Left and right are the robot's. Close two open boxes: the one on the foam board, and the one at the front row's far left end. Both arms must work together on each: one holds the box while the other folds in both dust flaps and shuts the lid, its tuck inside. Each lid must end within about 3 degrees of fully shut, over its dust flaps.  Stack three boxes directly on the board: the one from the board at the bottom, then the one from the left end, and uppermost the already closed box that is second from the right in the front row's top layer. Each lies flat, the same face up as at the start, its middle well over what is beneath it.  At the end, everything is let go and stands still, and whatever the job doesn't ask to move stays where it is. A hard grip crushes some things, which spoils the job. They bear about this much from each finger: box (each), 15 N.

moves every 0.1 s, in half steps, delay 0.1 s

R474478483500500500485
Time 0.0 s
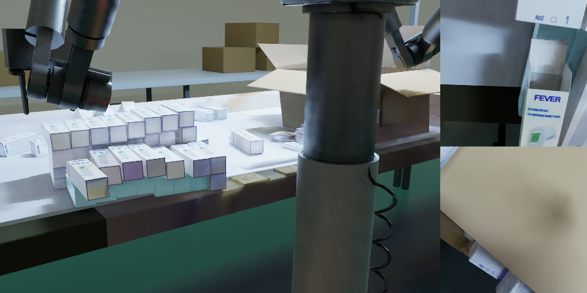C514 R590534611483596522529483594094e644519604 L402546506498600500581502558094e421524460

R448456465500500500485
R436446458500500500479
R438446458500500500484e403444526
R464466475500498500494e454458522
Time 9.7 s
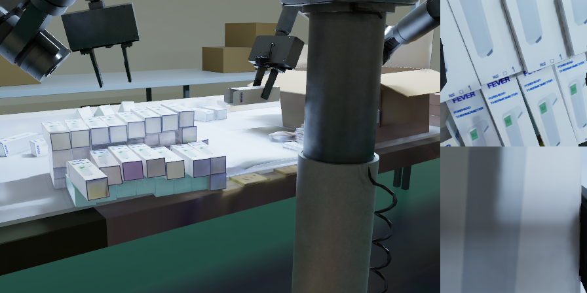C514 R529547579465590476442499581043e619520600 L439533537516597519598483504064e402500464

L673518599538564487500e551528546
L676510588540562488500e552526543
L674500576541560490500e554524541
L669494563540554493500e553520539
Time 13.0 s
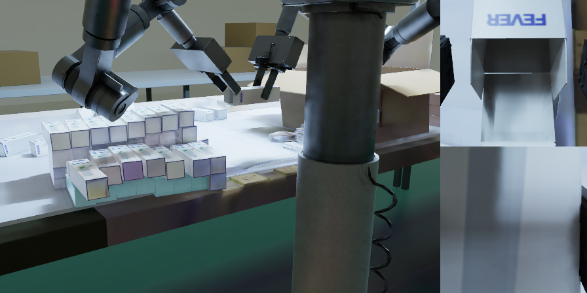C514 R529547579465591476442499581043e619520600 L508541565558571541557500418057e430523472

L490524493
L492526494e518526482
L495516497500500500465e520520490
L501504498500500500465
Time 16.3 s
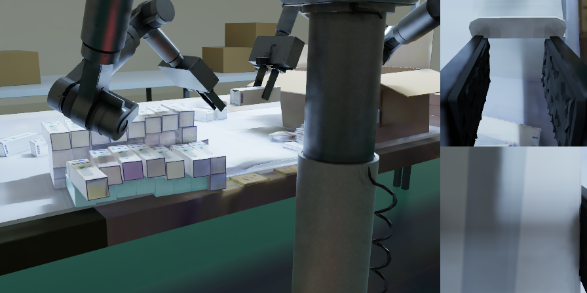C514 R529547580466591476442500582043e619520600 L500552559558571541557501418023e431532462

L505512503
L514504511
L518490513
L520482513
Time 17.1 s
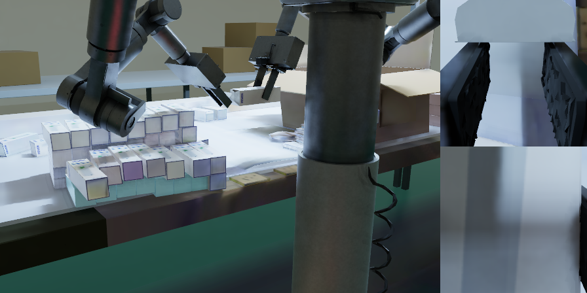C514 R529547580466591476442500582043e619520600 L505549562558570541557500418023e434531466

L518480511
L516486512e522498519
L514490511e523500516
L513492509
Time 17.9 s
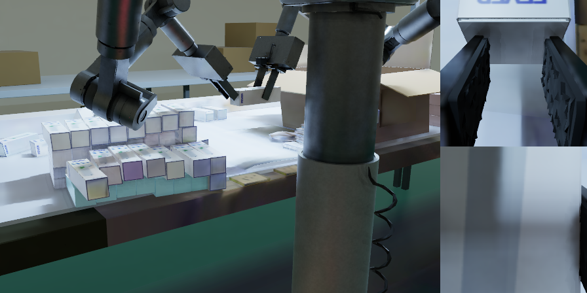C514 R529547580466591476442500582043e619520600 L509545565558571540557500418024e438529472

L490442488500518500511
L502430491500530500509
L507420496500532500512
L507422494500532500509
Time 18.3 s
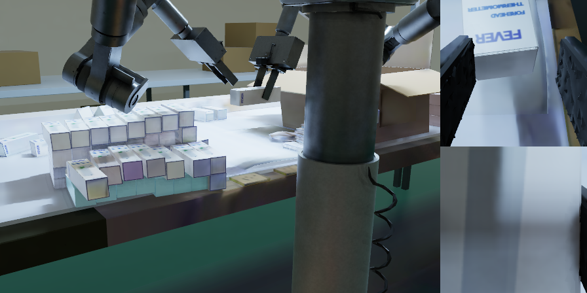C514 R529547580466591476442500582043e619520600 L509530562565571529541500409043e433517480

L507422494500534500512
L507422494500534500509
L507420496500532500512
L507422494500532500509e495406547
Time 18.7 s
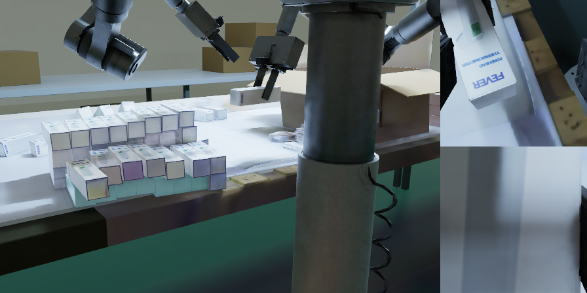C514 R529547580466591476442500582043e619520600 L510517561569571514519500402058e432504489

L505454496500518500500e493440525
L500484500
hold
hold
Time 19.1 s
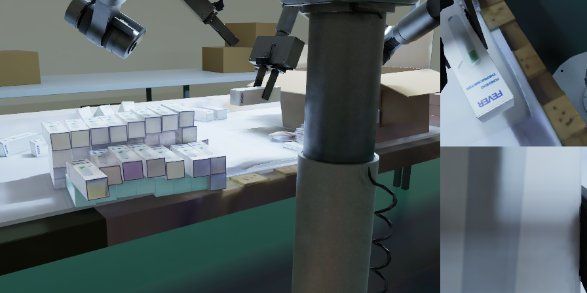C514 R529547580466591476442500582043e619520600 L510508561570571507509501400064e431493495

hold
L495506497500502500500e497502497
L481518493503506503500e489506491
L462532484509508508500e478510481
L442548473510512512500e464516471
L425564464511518516500e458518462
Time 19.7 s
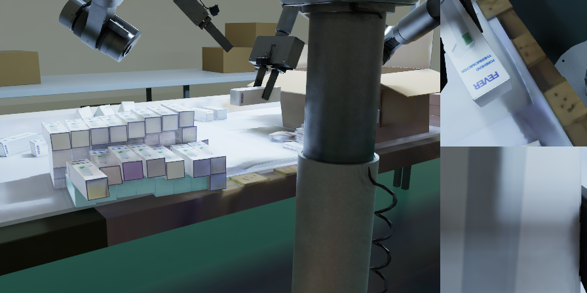C514 R529547580466591476442500582043e619520600 L505513559568573506503505400064e428495492

L409574454512522519500e451520454
L400580442513526521500e444520445
L392584430511530522500e440520436
L385586419509534522500e437518429
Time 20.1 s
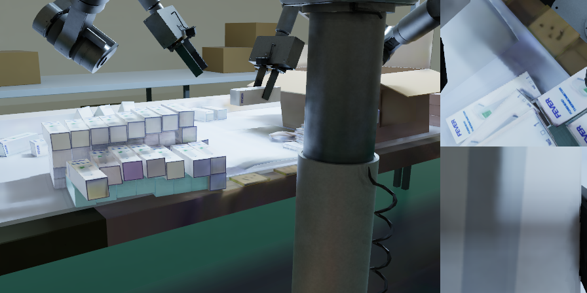C514 R529547580466591476442500582043e619520600 L486528548558582502483514402064e417499482

L383586407508536521500e438516422
L384582396506538521500e440514417
L386576390502540520500e445510418
L389566385499540517500e447504420
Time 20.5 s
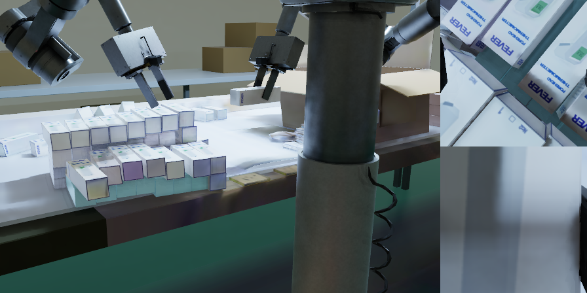C514 R529547580466591476442500582043e619520600 L462546528543590493454515412064e405502466

L397556382496540516500e451498418
L406548384493540512500e457494423
L416538391493538510500e462494428
L426530399494532508500e468492434
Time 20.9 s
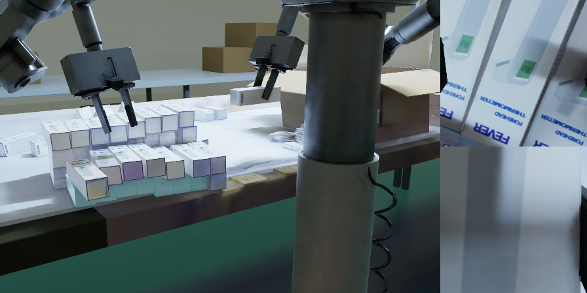C514 R529547580466591476442500582043e619520600 L441557504529593479428507431064e395501450

L441522411493528504500e474492441
L451514427493524504500e481492456
L466508447495516504500e487492468
L483506470496510501500e492496481
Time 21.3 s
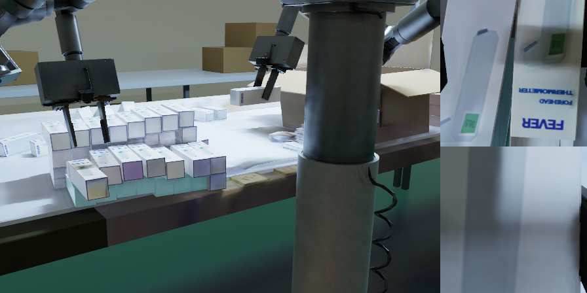C514 R529547580466591476442500582043e619520600 L430561487521593470416502446064e390500439

L492502488e498498492
hold
hold
hold
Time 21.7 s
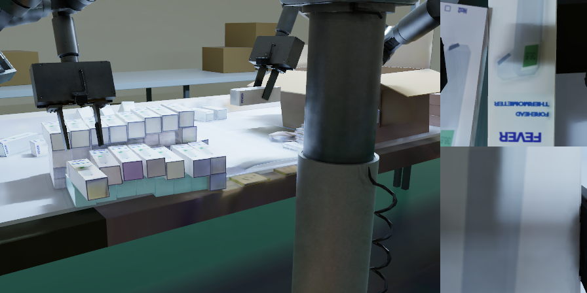C514 R529547580466591476442500582043e619520600 L428561484519593468414500449064e389499437

hold
R497510503 L505506490
R495520506 L509510483
R496526507 L510512478
R496526509e498522480 L510512478e513534480
R496526509e495524476 L510514478500500500494e515538481
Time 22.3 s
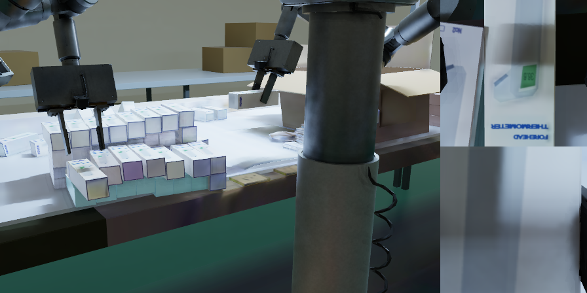C514 R528551581465591476442499581043e619522599 L429563481519593468414500449064e390501434

R497526505 L512514478500500500494
R496526507 L512512478
R496524507 L512512478
R496524507 L510514478
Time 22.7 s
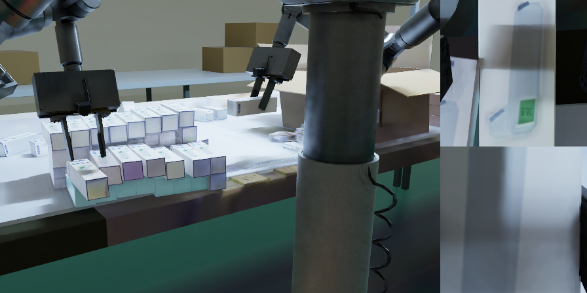C514 R527556582465591476442500582043e619525596 L432566476519593468414500449059e392506430

R496526507e497516482 L509516481e511524480
R496526507e496518480 L508520483500502500495e514528483
R495526506 L508522485499502498495
R496526507 L507524488
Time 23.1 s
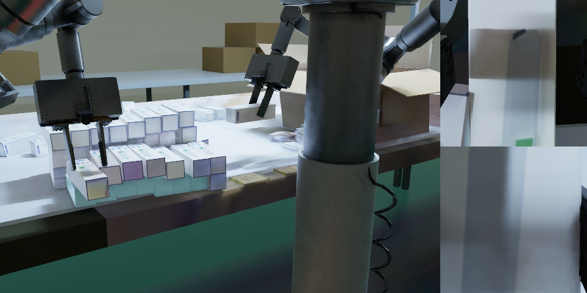C514 R526561584465591476442500582043e620528593 L434570472519593468414500450055e393510427

R496524507 L505526490
R498524507 L506526492
R496526507 L506524492
R496526507 L505524490
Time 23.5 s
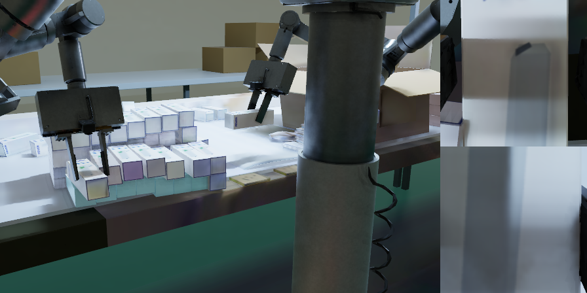C514 R525566586465591476442500582043e620529592 L435574470519593468413501450054e395513424

R496526507 L505526490e514524485
R496526507e495512485 L505516494500498500487e514522492
R496524507e495512485 L502504499500498500487
R495524506 L500500500500500500495
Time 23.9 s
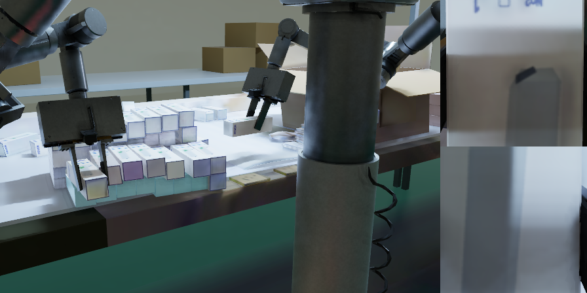C514 R525572588466591476442500581043e621531590 L436579468520593468414501450045e396516422

R496526507
R496526507
R496526509
R496524509 L491500498500506500500
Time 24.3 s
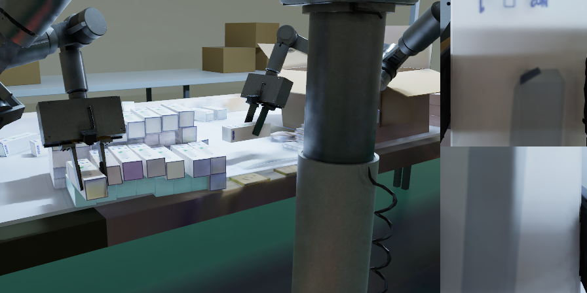C514 R524577589465591476442500582043e621532589 L436579468520593468414501450043e396516422

R498524507 L485500498500510500500
R496526507 L483500499501510502500
R496526507 L483500499501510502500
R495524506 L482498497500510500500
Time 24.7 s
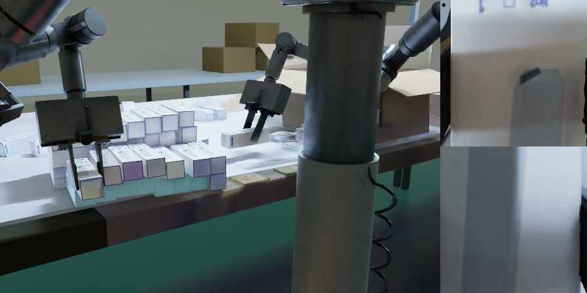C514 R523583591465591476442500582043e621533588 L433579468517593467410501456043e396515422

R497522505 L482498497500510500500e502504499
R499522502 L491500498500506500511e506508500
R500522500 L498502501500502500511
R500520500
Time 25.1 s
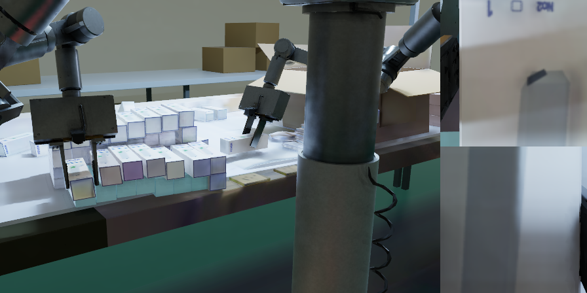C514 R522587592465591476442500582043e621534587 L430578468515593467408500460052e396515422

R500518500
R500510500500500500515 L496500509
R500504500500500500515 L493500519
R500496500500500500506 L490500524
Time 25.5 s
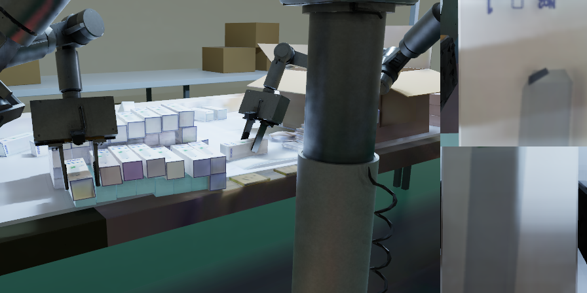C514 R522590592465591476442500582055e621534586 L430579469515593466408500460054e396515423

R500492500 L490498524
R500492500 L490498522
R500492500 L490500522
R500490500 L490500524
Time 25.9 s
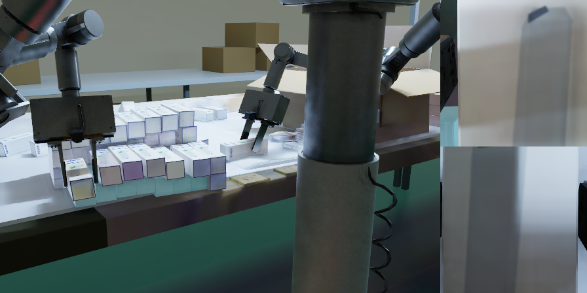C514 R522589592465591476442500582058e621534586 L428579474515593466408500461054e396515427

R502490499 L490500524
R502492499 L490500524
R500492500 L490500524
R501490502 L490500524
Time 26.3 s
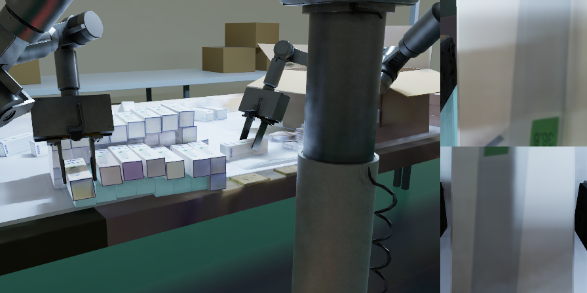C514 R522588592466591476442500582058e621534587 L426579478515593466408500461054e397514431

R500490500 L490498524e510506520
R500490500 L490498524e510506520
R502490499 L490500524
R502490499 L494500514500500500487
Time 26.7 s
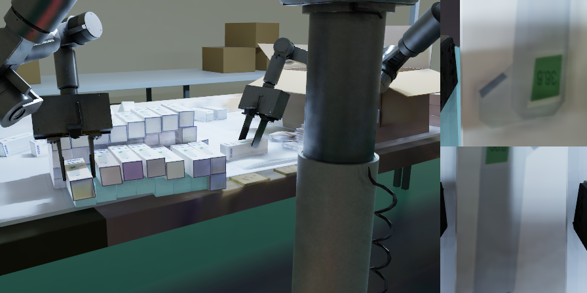C514 R522585592465591476442500582058e620533587 L424579483515593466408501461054e398515435

R502492499 L497500505500500500487
R500492500 L500500500500500500495
R500490500
R502490499500500500505
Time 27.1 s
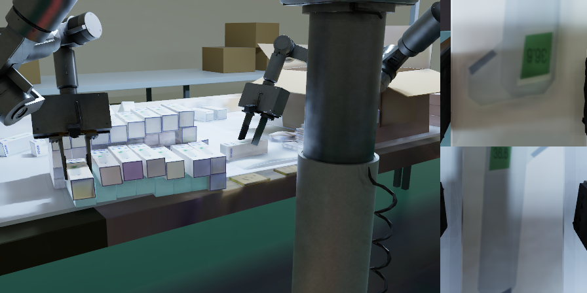C514 R522584592465591476442500581058e620533588 L423579484515593465408500461043e398514437

R502490499500500500505
R504480501 L501476498
R506472500 L503454495
R512460499 L505430494
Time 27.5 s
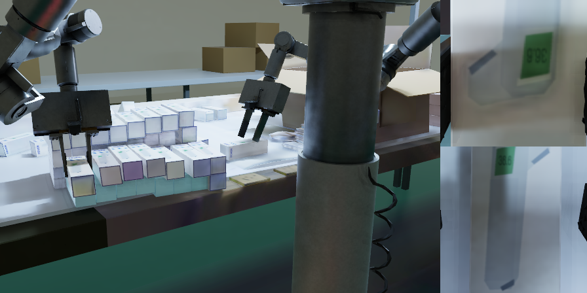C514 R522580591465591476442500581063e620532589 L424576484515593465408500461043e398513437

R517452495498500501500 L507414494500498500500
R520450496 L529422512500484500500
R522450496 L548436530500472500500
R522450496499500502500e505498503 L559444537502470499500
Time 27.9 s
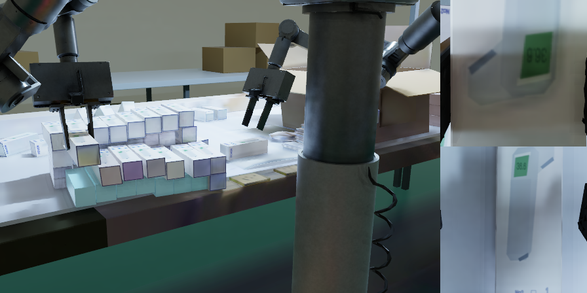C514 R526570590465590475442500582063e621530591 L428560485518592466412500452043e396509441

R522450496e502498501 L559448539502470499500
R522452496 L562450540502468499500
R522452496 L562450540500468500500
R522450496499500502500 L562450540499470498500
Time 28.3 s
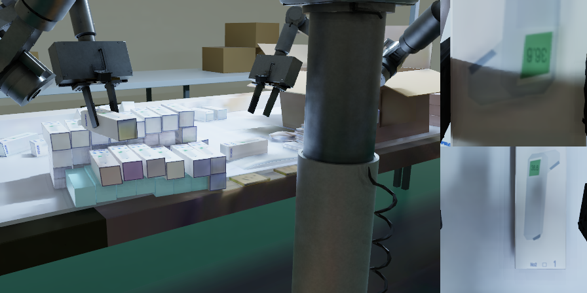C514 R530560589464590474442500582063e622529592 L440549493525593472427500432043e399508449

R522448496 L562450540501468498500e505476538
R522450496 L561450538502468499500e502474537
R520450496 L561450538500468500500
R522450496499498502500 L562450540500468500500
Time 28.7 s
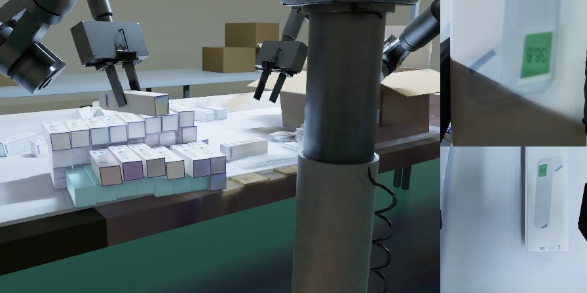C514 R534549588463589474442500582063e622526595 L453539501532593479446500416043e401504458

R522450496e488492503 L562450540502468499500
R522450496e484492503 L561450538502468499500
R519450494 L561450538502468499500e510466543
R512470497 L536472523500484500500e503474524
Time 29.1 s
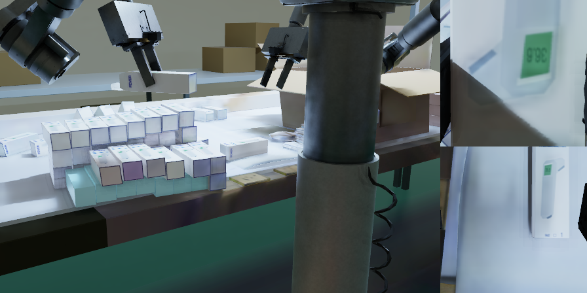C514 R539539588462589473442500582063e620524597 L466528509536593488469500405043e404500466

R504492499 L508492506
hold
hold
hold
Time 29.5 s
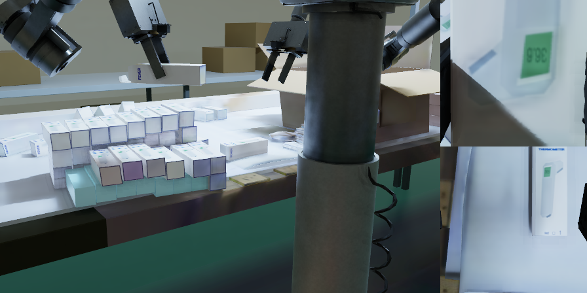C514 R540536588462588473442500581063e620523598 L469526512536593490473501404043e405497470

L508504512500496500500e506502507
L532514547498482499500e524508524
L563526588495466497500e550514548
L591540619495454497500e574518566
L612550640494448500500e593518577
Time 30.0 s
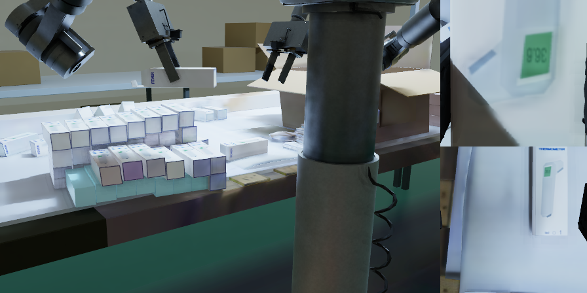C514 R540536588462589473442500581063e620523598 L478530525539592495491498400043e412499476

L625554651494444502500e610514582
L632552651499444502500e619508580
L631546641503446503500e623502570
L621536623506452505500e617496559
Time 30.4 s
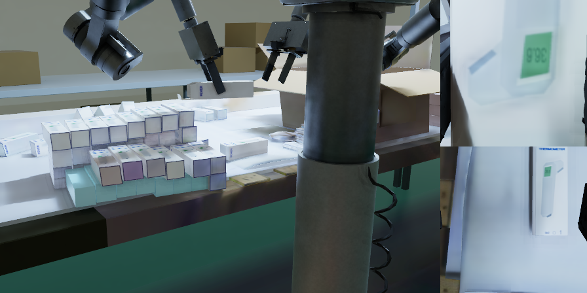C514 R540536588462589473442500581063e620523598 L503541556537592508533495406043e434501492

L605524601507462504500e603490547
L580514574507474502500e580490533
L548506544504486501500e549492519
L520500517502494501500e519496507
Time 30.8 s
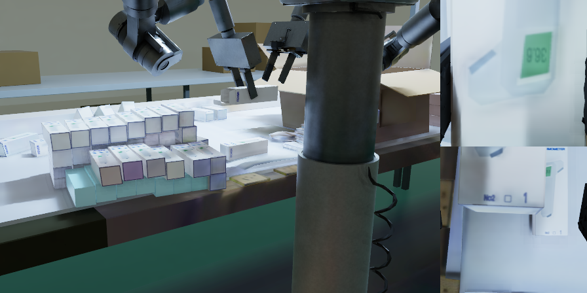C514 R540536588462589473442500581063e620523598 L523546575532593521556499417043e453500501

L505500503
hold
hold
hold
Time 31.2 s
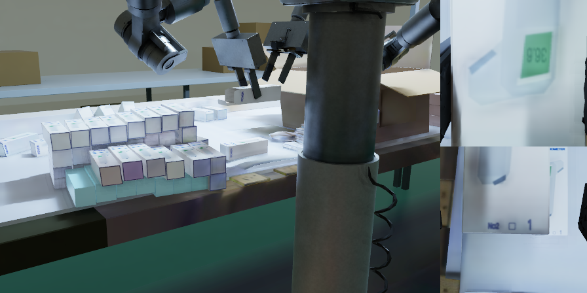C514 R540536588462589473442500581063e620523597 L524546576531593522557500418043e455500502

R495508497
R492516494
R491520492
R490520493 Le519520494
R490520493499500502495 Le523522493
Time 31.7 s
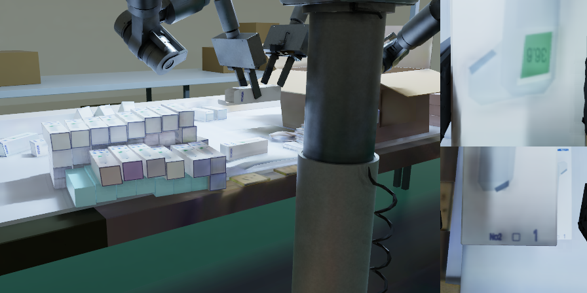C514 R539539586462589473442500582063e620525595 L523546576530593522558501418043e455501502

R490520493499500502495e494518481
R490520493500500500495e490516480
R489520491
R491520490
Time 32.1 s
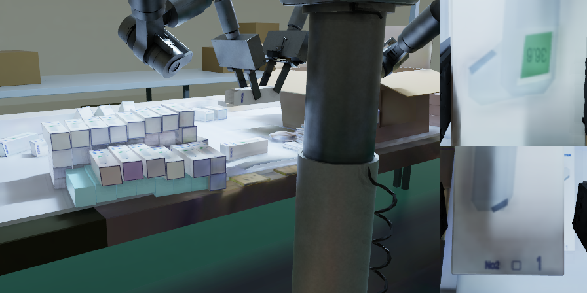C514 R537543585461588473442500581057e619527593 L524547576531593522558500418043e457503501

R490520493 Le515514495
R493512496500500500484 Le513512496
R498502499500500500484
R500500500500500500493
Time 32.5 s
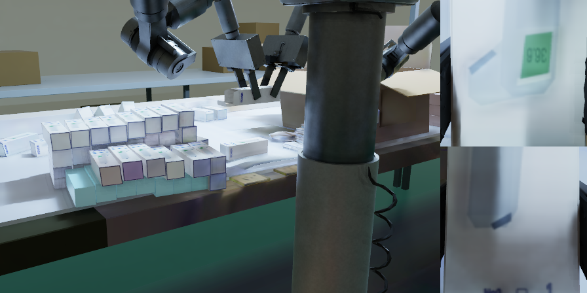C514 R535546584462588473442500582043e619529591 L524547576531593521557500418043e459504501

hold
hold
hold
L498500501500500500515
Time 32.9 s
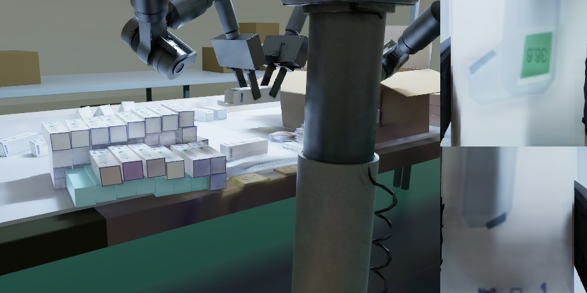C514 R535546584462588473442500582043e619529591 L524547576531593522557500418043e459504501

L498500501500500500515
L500500500500500500505
hold
hold
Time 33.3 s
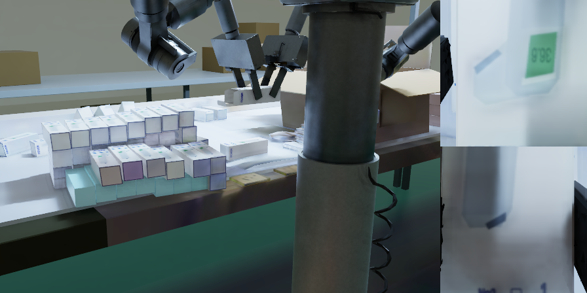C514 R535546584462588473442500582043e619529591 L524546576530593522558500418058e458504500

hold
L495490497503500495500
L491480492505500490500
L487478491507500490500
L487478491507500490500
L487478491507500490500
